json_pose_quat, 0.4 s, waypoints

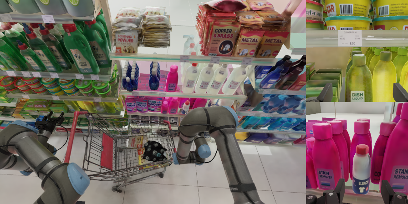R 649 -355 -467, 96 10 -27, 10 -99 0, 55. L 645 695 -463, 100 -4 -3, -4 -100 1, 87. Camera 73 -89 511, 59 3 -81, 5 -100 0
{"right": {"position": [0.649, -0.355, -0.467], "rotation": [0.032, -0.797, -0.039, -0.602], "gripper": 0.055}, "left": {"position": [0.645, 0.695, -0.463], "rotation": [0.016, 0.718, -0.012, 0.696], "gripper": 0.087}}

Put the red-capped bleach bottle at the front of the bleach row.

{"right": {"position": [0.755, -0.353, -0.479], "rotation": [0.078, -0.792, -0.103, -0.597]}}
